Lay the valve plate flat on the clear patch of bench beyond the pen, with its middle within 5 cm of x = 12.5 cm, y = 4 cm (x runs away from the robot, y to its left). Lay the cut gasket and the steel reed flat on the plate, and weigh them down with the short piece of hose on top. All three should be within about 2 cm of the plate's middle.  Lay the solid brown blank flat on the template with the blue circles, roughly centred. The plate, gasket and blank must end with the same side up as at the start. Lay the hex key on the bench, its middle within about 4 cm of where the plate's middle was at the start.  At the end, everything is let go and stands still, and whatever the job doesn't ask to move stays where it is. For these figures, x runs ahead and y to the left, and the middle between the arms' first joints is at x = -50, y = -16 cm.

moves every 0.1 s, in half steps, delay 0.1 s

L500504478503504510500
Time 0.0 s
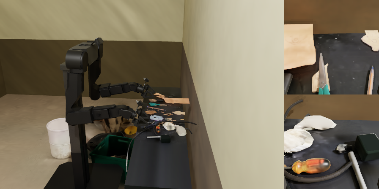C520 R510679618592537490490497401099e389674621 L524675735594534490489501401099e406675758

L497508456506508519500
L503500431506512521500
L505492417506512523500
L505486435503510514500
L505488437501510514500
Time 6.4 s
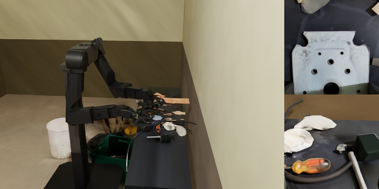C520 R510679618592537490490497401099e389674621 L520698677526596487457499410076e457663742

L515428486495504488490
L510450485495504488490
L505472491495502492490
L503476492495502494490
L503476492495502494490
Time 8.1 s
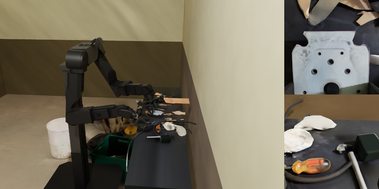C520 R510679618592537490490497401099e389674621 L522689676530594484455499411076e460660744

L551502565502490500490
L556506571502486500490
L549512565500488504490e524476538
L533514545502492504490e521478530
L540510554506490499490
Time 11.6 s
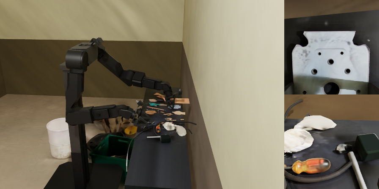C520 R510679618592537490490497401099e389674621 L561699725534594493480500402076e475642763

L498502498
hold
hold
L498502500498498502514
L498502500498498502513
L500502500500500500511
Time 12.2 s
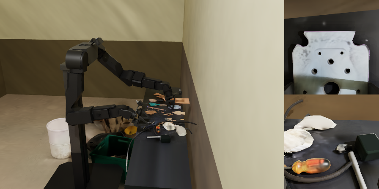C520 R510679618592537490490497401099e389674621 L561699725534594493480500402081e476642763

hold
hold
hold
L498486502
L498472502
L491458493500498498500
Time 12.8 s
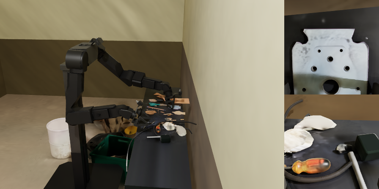C520 R510679618592537490490497401099e389674621 L560699725532595493480500402087e475643763

L482450482498496496500
L463456472499494494488
L442474468500492496488
L434486463500496498494
L435486459500494498491
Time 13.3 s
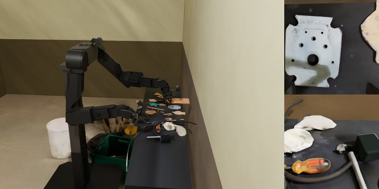C520 R510679618592537490490497401099e389674621 L553689719533594496488499401074e472646763

L437486452498490496490
L434492447498492498494
L427502439498492500490e482520486
L430502443498490498490e488516485
L432500449500494498494
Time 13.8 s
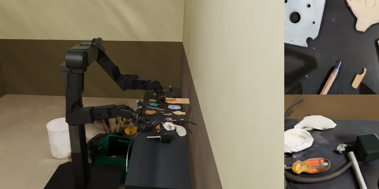C520 R510679618592537490490497401099e389674621 L539687711534594501502500400057e467652760

L428506449498492500489
L426508443498490500489
L430508447498490500494e497508476
L454506463e507494493
L467510477500502500496
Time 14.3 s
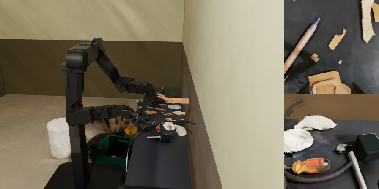C520 R510679618592537490490497401099e389674621 L524689700533594505514500401042e465655754

L478508482
L474514483500498498500
L467518475e503498492
L466522479500500502500e506496497
L479510490
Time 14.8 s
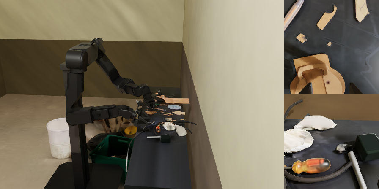C520 R510679618592537490490497401099e389674621 L518693696532595505517500401039e465655752

L498498496
L502502502
L500508502
L496514500e503496506
L494518499e504496504
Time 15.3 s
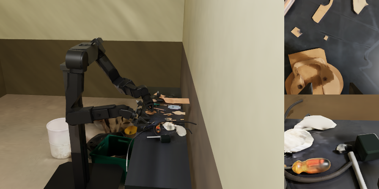C520 R510679618592537490490497401099e389674621 L517694695534594505517500401039e466655752

L496510504
L503502508
L503502506
L501502506
L501502508
L503502508
L500500504
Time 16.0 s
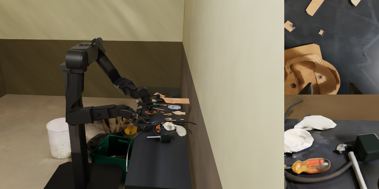C520 R510679618592537490490497401099e389674621 L516696694533594505516499401039e466655752

L500500504
L502500504
L502498504
L502500504
L502500504
hold
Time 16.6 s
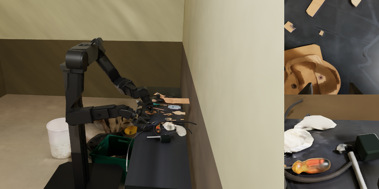C520 R510679618592537490490497401099e389674621 L517696694533594505516499401039e466655752

hold
L498506502
L496512502
L494518503
L492522503
L488526501
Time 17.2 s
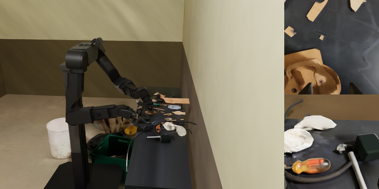C520 R510679618592537490490497401099e389674621 L518696694536593505515500401039e466655752

L486526499e494504503
L486522497e498502502
L492514499
L492516499
L492516501
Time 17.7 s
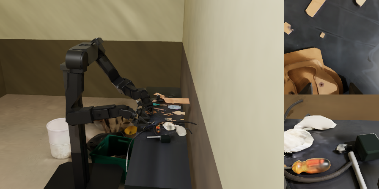C520 R510679618592537490490497401099e389674621 L517698694535594505516499401039e465656752

L494514501500500502495
L492514501500500502495
L492516501500500504491
L488516499501500506491
L488516499501500506491
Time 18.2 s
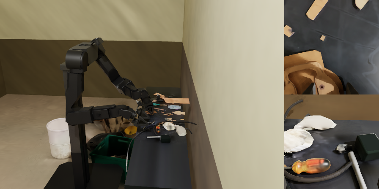C520 R510679618592537490490497401099e389674621 L518698695536593505516499401030e465656752

L489514495498500504491
L489514495498502504491
L487516495500502504491
L485516495501500506491
L485514495499500506495
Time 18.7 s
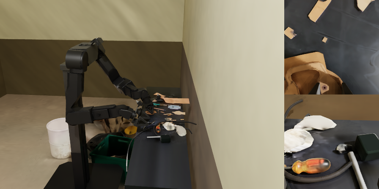C520 R510679618592537490490497401099e389674621 L518698695536593505516499401022e465655753

L488514497500500504495
L490504499500500504495
L494494499500500504505
L494476497
L497460494e537466508
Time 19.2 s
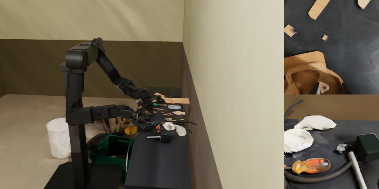C520 R510679618592537490490497401099e389674621 L517698695533594505516499401022e466654753

L502444496e550452515
L514422497499504494500
L515438492497504490500
L509468491497504492500
L497492494
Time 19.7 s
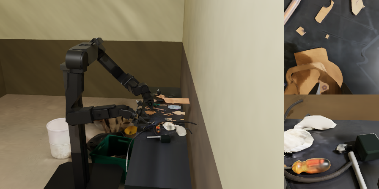C520 R510679618592537490490497401099e389674621 L517689695532594506517500401022e475646754

L498494496
L496494496
L496494496
L498494498
hold
hold
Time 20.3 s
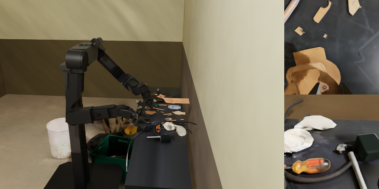C520 R510679618592537490490497401099e389674621 L517688694533594505516499401022e475646754

hold
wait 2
L521500510
L542502522
L560504536
L571508547500494502500
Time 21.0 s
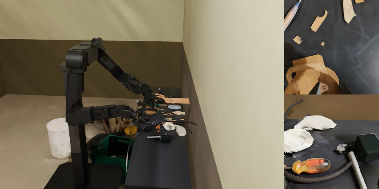C520 R510679618592537490490497401099e389674621 L521687695535594503512499401022e475646756

L569508547502494502500e516476516
L571504547502492502500e524470514
L583492548504496498500
L577494542
L573500547500494500500
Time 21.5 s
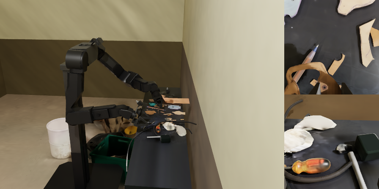C520 R510679618592537490490497401099e389674621 L536689703534594503512499401022e477642759

L575502548500494502500
L577498548502492502500
L577496546500492500500
L575500540498494500500
L568504539
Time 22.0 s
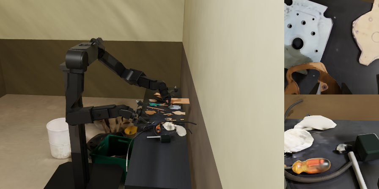C520 R510679618592537490490497401099e389674621 L553690713534594504512500401022e480638759

L543502524500494502500
L531510507
L528520497
L528522503496496502500
L527514505
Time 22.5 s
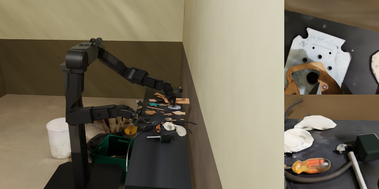C520 R510679618592537490490497401099e389674621 L562693719535594506513501401022e483634757

L523510504
L515506494
L509506491
L507508487
L505510485
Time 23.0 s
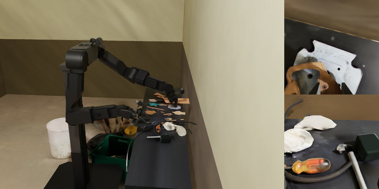C520 R510679618592537490490497401099e389674621 L565697722534594506514502401022e484633754

L503508486
L503510486
L503506488
L501506488
L499506488
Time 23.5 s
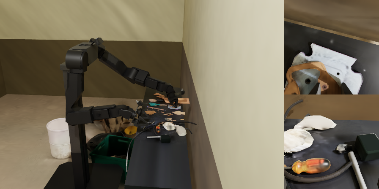C520 R510679618592537490490497401099e389674621 L566698722535593506514501401022e485633753

L499506486
L499506486
L499506488
L497504488
L497504488
L497502488
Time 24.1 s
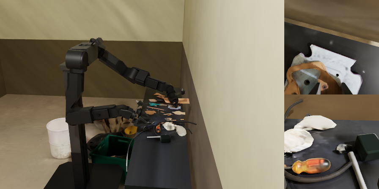C520 R510679618592537490490497401099e389674621 L567698722535594506515501401022e485633753

L499502488
L499502488
L497502490
L497502492
L497502492
L497502492
L497502492
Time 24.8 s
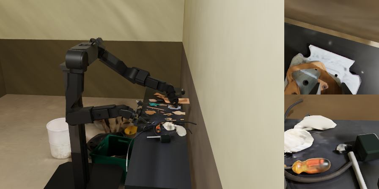C520 R510679618592537490490497401099e389674621 L567698721534594506516500401022e485633752

L497502494
hold
L499502506
L499502506
L499502506
L499502508
L499502508500500502514
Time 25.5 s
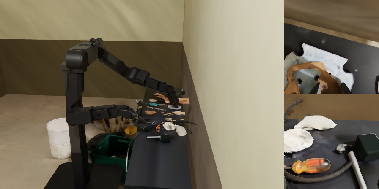C520 R510679618592537490490497401099e389674621 L567698720534594505515499401022e485633752

L499502508500500502513
L500502504500500500509
hold
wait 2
L498486500
L498472500
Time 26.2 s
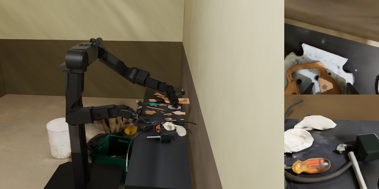C520 R510679618592537490490497401099e389674621 L566698720534594504514499401033e485633752

L487458493502502498506
L479448494502502496506
L462452482501506494514
L447462473501508494512
L442468468501508494507
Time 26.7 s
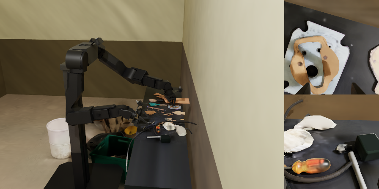C520 R510679618592537490490497401099e389674621 L558691718531595504516499401046e482635758

L442472468501508494515
L440476468499510494514
L441480470500510496508
L437486472502508496515
L439486472501508494514
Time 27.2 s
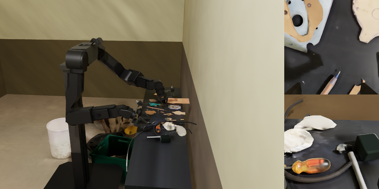C520 R510679618592537490490497401099e389674621 L542689711532595503512499401065e477640763

L439490470500510496508
L437494474502508496515
L435494475502508496514e503494510
L437494472500508498508e507488507
L468488485502508496500
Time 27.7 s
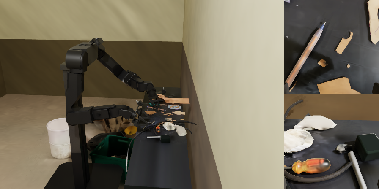C520 R510679618592537490490497401099e389674621 L525690704532595501508499400089e474643764

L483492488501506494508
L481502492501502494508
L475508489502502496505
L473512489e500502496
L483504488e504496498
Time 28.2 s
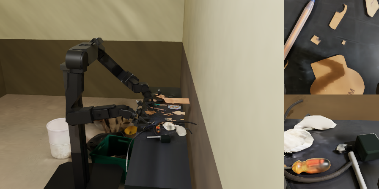C520 R510679618592537490490497401099e389674621 L518692702533594502506500400096e473644764

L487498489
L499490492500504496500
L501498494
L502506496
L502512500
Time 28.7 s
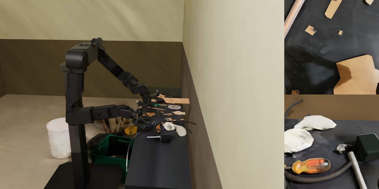C520 R510679618592537490490497401099e389674621 L515693701533594501504500400096e473644764

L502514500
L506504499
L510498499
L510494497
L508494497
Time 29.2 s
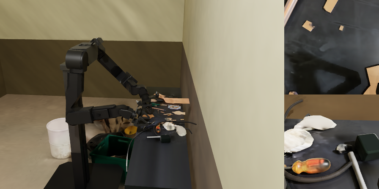C520 R510679618592537490490497401099e389674621 L514696701533594501503500400096e472646764

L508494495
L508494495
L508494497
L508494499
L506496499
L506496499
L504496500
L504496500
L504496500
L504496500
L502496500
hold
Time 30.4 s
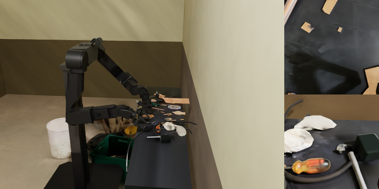C520 R510679618592537490490497401099e389674621 L515696701533594501504500400096e472646764

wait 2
L494494483500504500500
L490486467500506500500
L486474443500510498500
L481474436500514498500
L482478442500514498500
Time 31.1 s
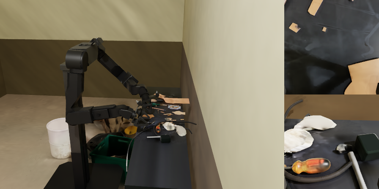C520 R510679618592537490490497401099e389674621 L514692695533594500501500400096e475645760

L483492454500510500500
L486506461500508500500
L487514469
L488518479
L487518487504504502500
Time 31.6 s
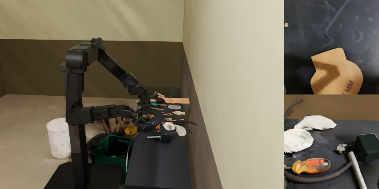C520 R510679618592537490490497401099e389674621 L512690684534594496495498400096e477644752

L489516491
L492520497
L492524501
L490528503
L484534504
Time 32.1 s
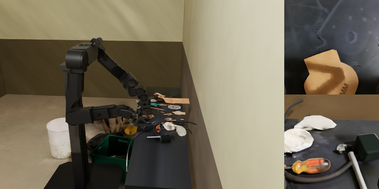C520 R510679618592537490490497401099e389674621 L512691682535593497493500400096e477644750

L486526503
L488518501
L490512501
L490512501
L490512501
L490512501
L490512501
